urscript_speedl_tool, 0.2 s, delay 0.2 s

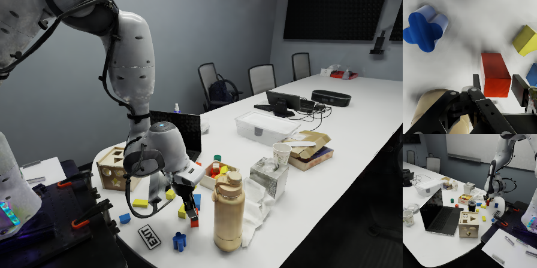R -35 574 558, 22 97 3, -16 1 99, 44. Camera 629, -1 44 90, 100 2 0

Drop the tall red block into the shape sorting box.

speedl(in_tool([-0.001, 0.001, -0.004, 0.00, 0.02, 0.00]), a=5)
rq_move(255)
